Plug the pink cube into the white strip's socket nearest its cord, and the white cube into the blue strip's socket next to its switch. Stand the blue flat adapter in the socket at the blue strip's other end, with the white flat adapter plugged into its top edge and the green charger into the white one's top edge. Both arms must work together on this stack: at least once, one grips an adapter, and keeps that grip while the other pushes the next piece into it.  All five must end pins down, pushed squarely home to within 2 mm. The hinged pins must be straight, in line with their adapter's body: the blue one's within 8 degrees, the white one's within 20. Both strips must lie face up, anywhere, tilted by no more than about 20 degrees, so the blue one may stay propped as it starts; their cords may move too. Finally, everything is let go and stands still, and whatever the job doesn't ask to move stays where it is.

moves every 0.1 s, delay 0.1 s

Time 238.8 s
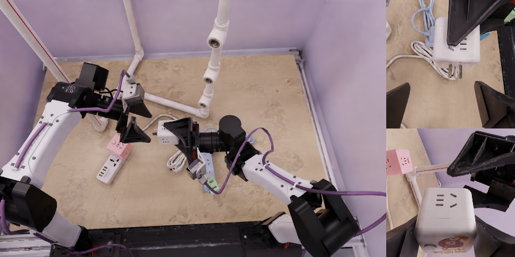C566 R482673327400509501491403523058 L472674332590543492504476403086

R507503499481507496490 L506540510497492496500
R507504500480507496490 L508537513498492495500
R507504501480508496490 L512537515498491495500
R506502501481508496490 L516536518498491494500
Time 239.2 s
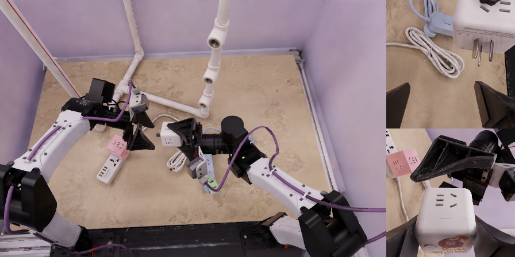C566 R485675326401514506489408538058 L473689332590542495510467406086

R505500502482508497490 L519538518497491494500
R505497502482508497490 L525540519495491494500
R504495501482508498490 L530539519495492494500
R504494501483507498490 L531534520495492494500
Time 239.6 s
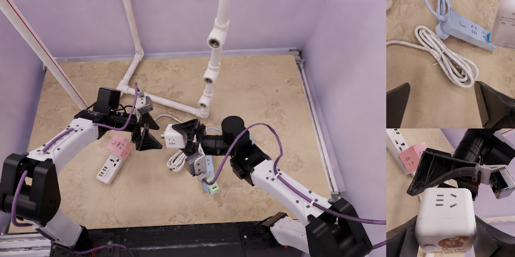C566 R488677326403521511489417555058 L477701337593538501517461409086

R503494500483508498490 L535525523496491493500
R503495500482508498490 L539518525495490493500
R503495499483508498490 L538512524495490494500
R504495499481509498490 L528506518498492496500
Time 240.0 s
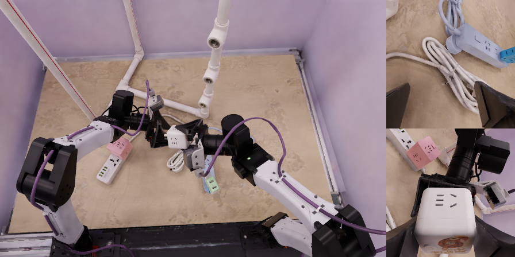C566 R490678326405527515491428569058 L487709342595532503519453414086

R505496499479511497490 L516498516501493497500
R506496498477512497490 L508492514504494498500
R507497498476513496490 L505493512505496499500
R507499497476514496490 L504495510505496499500
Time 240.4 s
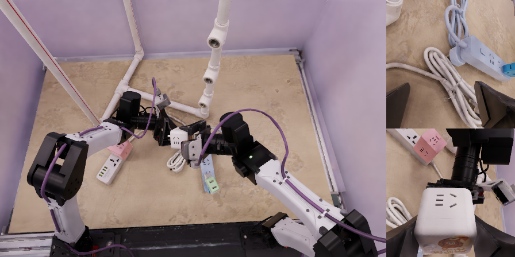C566 R492680325408535520496443582058 L491711344595530506521448417086

R507500497476515496490 L503496509505497500500
R507501497476516496490 L503498507504498500500
R508500497476516496490 L502499503
R508500498477517496490 L502499501
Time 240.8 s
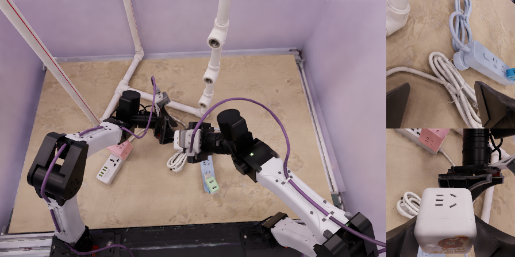C566 R495681324414546524506462593058 L492710347595529509523451416086

R507501498477517496490
R507505497476518495490
R507507497476518495490
R507507498477519494490
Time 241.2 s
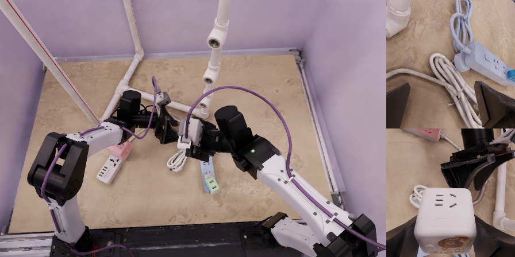C566 R498682324421555528520481596058 L492710347595530510523452416086

R507507498477519494490
R507506498478520494490
R507506497479521494490
R508507497480521494490
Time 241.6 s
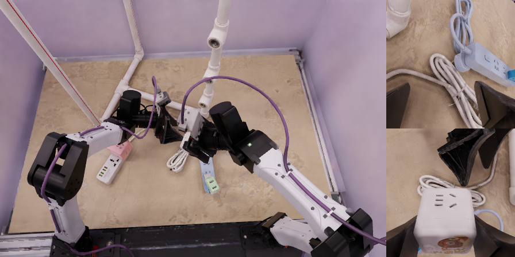C566 R501684323431566529537498593058 L492710347595529510523452416086

R508507497480522494490
R508507498481522493490
R508507497482523493490
R507507497483523492490
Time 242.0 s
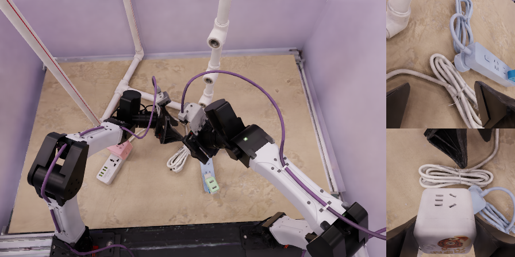C566 R504687322441575530553509584058 L492710347595529510523452416086

R508507496483524492490
R508507497484524492490
R509507497485525491490
R510508497486526490490
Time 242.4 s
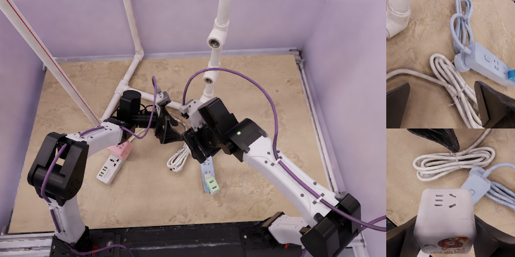C566 R507689321455585528573516567058 L492710347595529510523452416086

R510508497487526490490
R511508497488526489490
R511509496489527489490
R511509496490527488490
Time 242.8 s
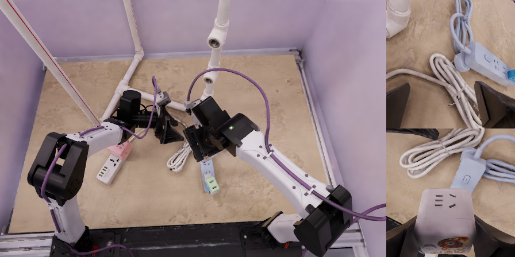C566 R510692320471592527587514546058 L492710347595530509524452416086

R511509496491527487490
R510510496493524488490
R509511496495521489490
R508512495496514492490
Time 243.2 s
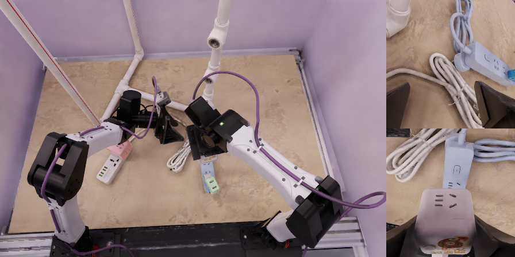C566 R512695319486596525597507525058 L492710347595530509524451416086

R506513496498509494490
R505512497498505495490
R505515495498503495490
R503514496499502496490
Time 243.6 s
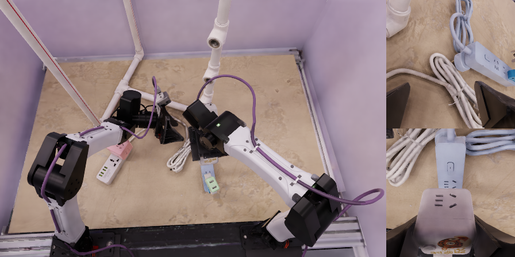C566 R513697318492597525599504516058 L492710347595530509524452416086

R502514497499501497490
R502513497
R501512498
R501512498
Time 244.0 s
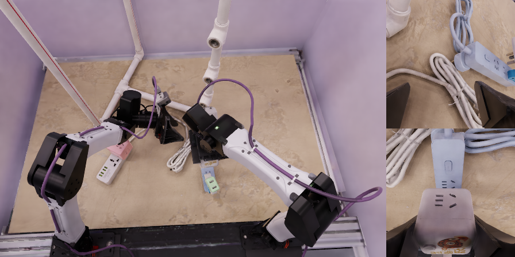C566 R514701317493597523599503516058 L492710347595530509523452416086

R501509498
R500505499
R500502500
hold
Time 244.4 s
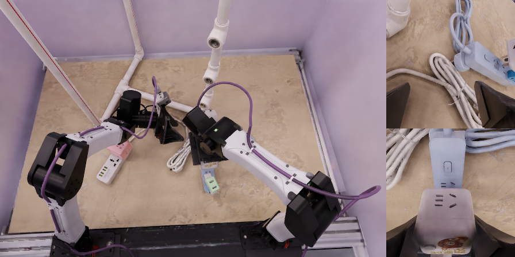C566 R514703316493597523599503515058 L492710347595530509523451416086

R502501499
R502501499
R502501499
R502501499
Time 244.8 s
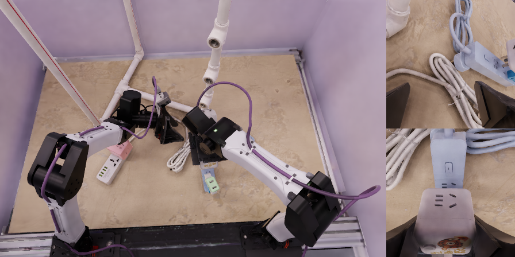C566 R513703316493597524599503515058 L492710347595530509523451416086

R502501499
R502501499
R502501499
R501501498
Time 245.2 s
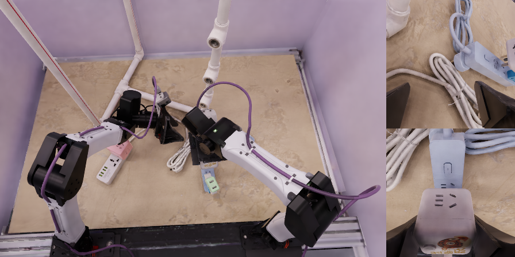C566 R514703316494597524599502515058 L492710347595530509523451416086

R501501498
R501501498
R501501499
hold
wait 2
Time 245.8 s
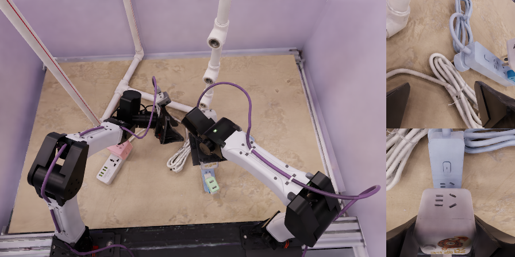C566 R514703316495597524599502515058 L492710347595530509523451416086

R500502499
R500504499498499500490
R501506499
R500507499497499500490
R500508499
R499509500
R498507500
R498505501
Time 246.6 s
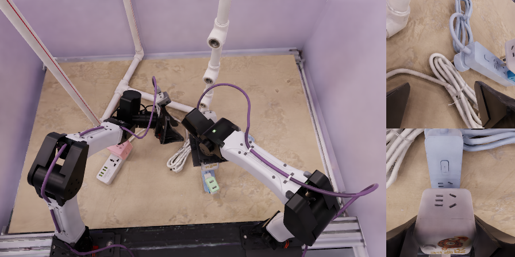C566 R514704315496597523599501515058 L492710347595530509523451416086

R496503502
R496503502
R496503502
R496503502
R497502502
R498502501
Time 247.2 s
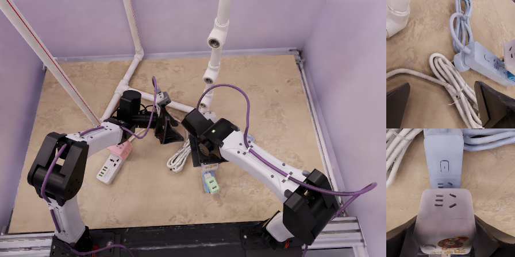C566 R514705315496598522599501515058 L492710347595530509523451416086

R499501501
hold
hold
hold
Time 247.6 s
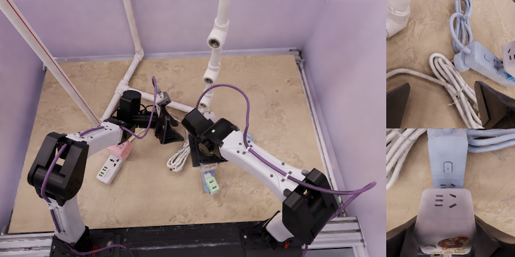C566 R514706315495598521599502516058 L492710347595530509523451416086

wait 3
R501500500
R501501501
R501502502
R501503502
R501505501
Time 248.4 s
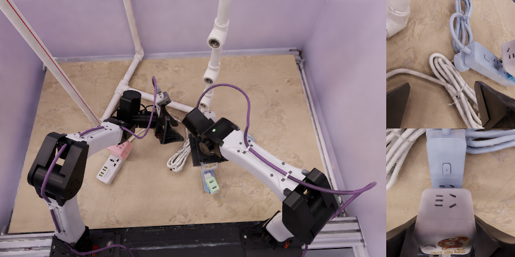C566 R514706316495598521599502516058 L492710347595530509523451416086

R500506501
R500506501
R499506502
R499505502
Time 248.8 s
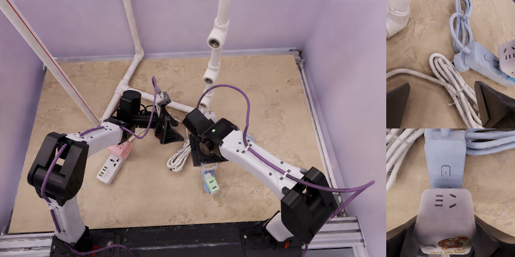C566 R514708316495598521599502516058 L492710347595530509523451416086

R500503501
hold
hold
hold
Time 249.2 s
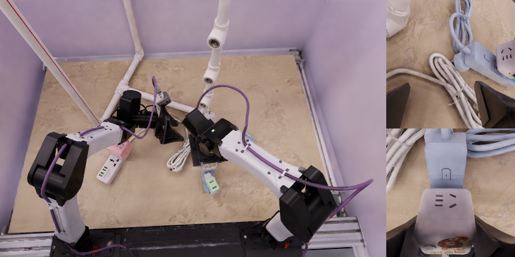C566 R514708316495598521599502516058 L492710347595530509523451416086

R500503499
R501505498499499499490
R501507498
R501507498
R501509499
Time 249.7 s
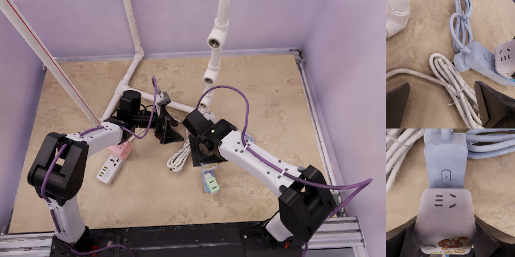C566 R514709316495598521599502516058 L492710347595530509523451416086

R501509500
R502510499498500498490
R503512497497500498490
R505514496496501497490
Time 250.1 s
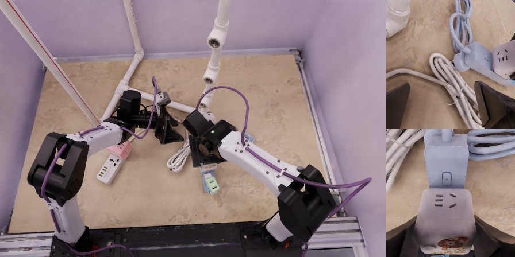C566 R514711317494598521599502517058 L492710347595530509523451416086

R506515494496501496490
R506515494496500496490
R506514494496500496490
R506510494496500497490
R506510494496500497490
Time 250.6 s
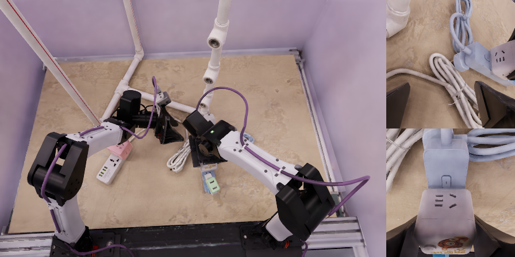C566 R514712317494598520599502517058 L492710347595530509523451416086

R506510494496500497490
R506510494497500496490
R505510494497500496490
R505510494497500496490
R506510494497500496490
R506510494497500496490
R505510494497500496490
R506510494497500496490
R506510494497500496490
R503504497498500498490
R500497500500500500490
R500497500500500500525
R500497500500500500525
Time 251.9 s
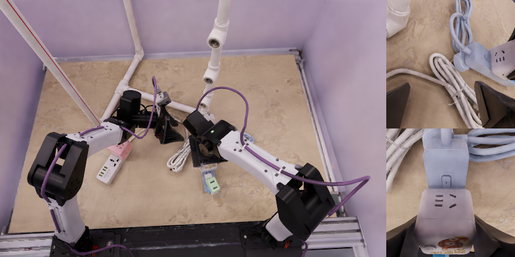C566 R514712317494598520599502517058 L492710347595530509523451416086

R500496500500500500523
R500497500
R500497500
R500497500
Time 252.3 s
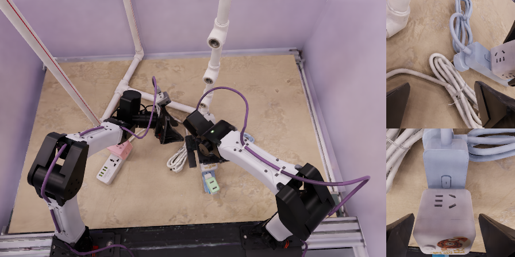C566 R514712317494598520599502517083 L492710347595530509523451416086

R500497500
R500485498 L498495487495496502500
R500474497 L497489473490492504500
R500470496 L496487466487491505500
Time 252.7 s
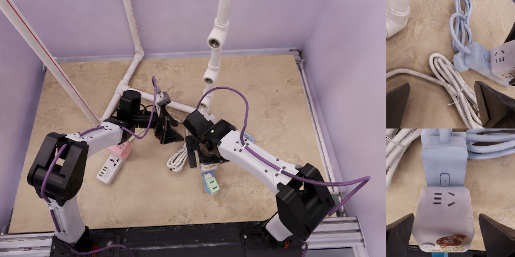C566 R514711316495598520599502517083 L492710347595530509523451416086

R501466493 L496486460485488506500
R503465490 L495491460483486506500
R503467490 L493501461481485507500
R503464490 L492504460479484507500
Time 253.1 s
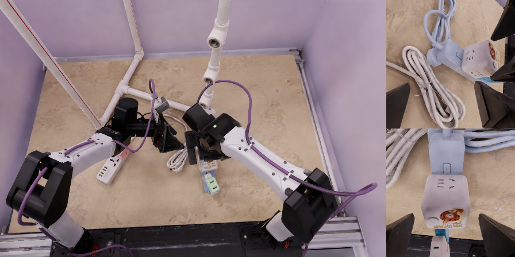C566 R514701317494598520599502517083 L492701334594532514531444423086

R503461489 L493503460480482507500
R503462490 L492504461480483506500
R502473490 L491504460481482505500
R503486490 L491505461481481505500
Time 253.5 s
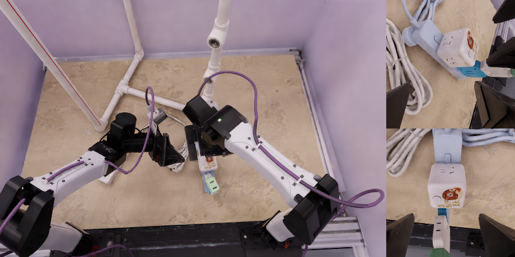C566 R514691316493598521599503517083 L491698321591537519540434436086

R502495490 L490509463481481505500
R500496493 L490511462481480504500
R498496495 L489514464482479504500
R497496496 L488518466482480504500
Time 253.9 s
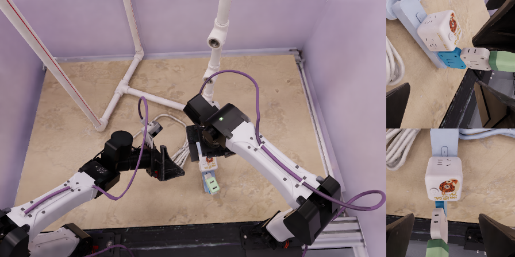C566 R516689315495598519599502517083 L490695308588540525547427451086

R497496497 L490517479486483504500
R499497499 L490520487488484503500
L490525490489485503500
L490527488489486503500
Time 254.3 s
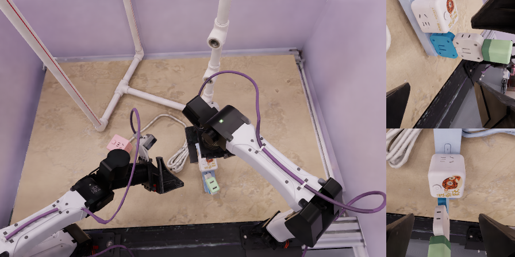C566 R515688314494598520599503517083 L489696299585543530552422464086

L492521490492488502500
L494515495495489501500
L494514497496490501500
L495514498496491501500
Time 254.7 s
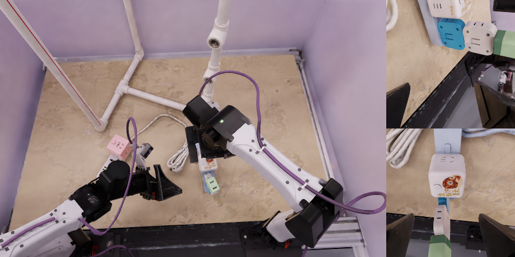C566 R515688314494598520599503516083 L487700294583546533554420474086

L495513498496491500500
L495513497497492500500
L496512498498492500500
L497510501499494501500
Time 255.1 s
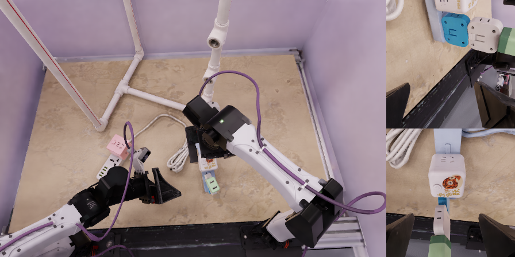C566 R515688314494598520599503516083 L486702291581547535555419479086

L498508504499494501500
L497508505500495501500
L497508504500495501500
L497508504500496501500
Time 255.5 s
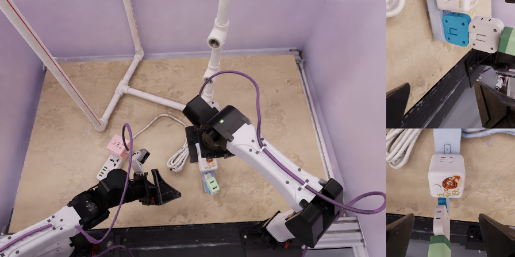C566 R515688314494598520599503516083 L486703291581547536555419481086

L498507503500497501500
L499505502
L500503502
L500503500
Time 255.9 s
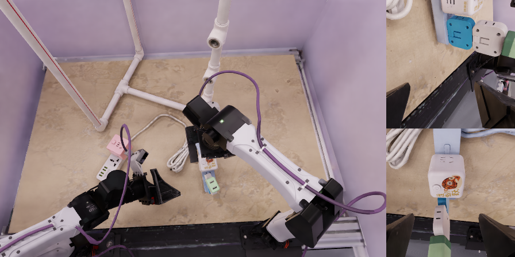C566 R515688314494598520599502516083 L485704292580547539556419482086

L500503499
L500502499
L500502499
hold
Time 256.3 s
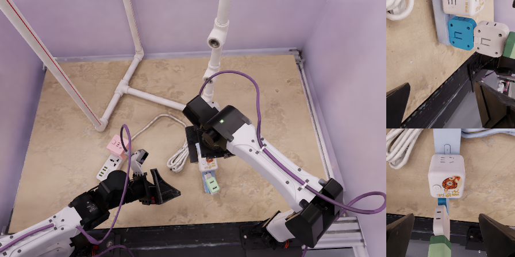C566 R515688314494598521599503516083 L485704292579547539556419483086

hold
hold
hold
hold
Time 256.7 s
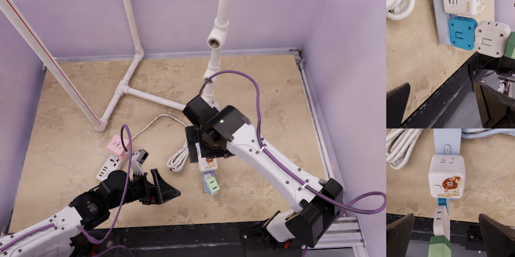C566 R515688314494598521599503516083 L485705292579547539557419483086

hold
hold
hold
hold
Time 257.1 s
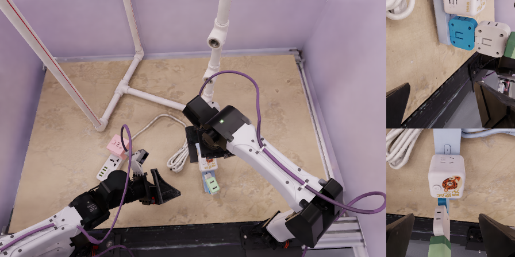C566 R515688314494598521599503516083 L485705292579547539557419483086

hold
hold
hold
hold
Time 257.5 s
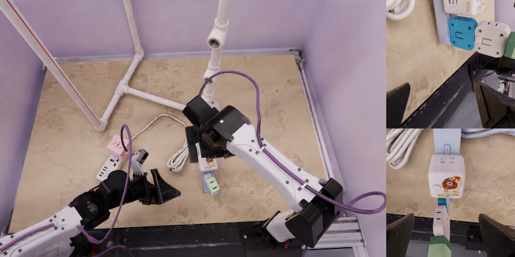C566 R515688314494598520599503516083 L485705292579547539557419483086

done
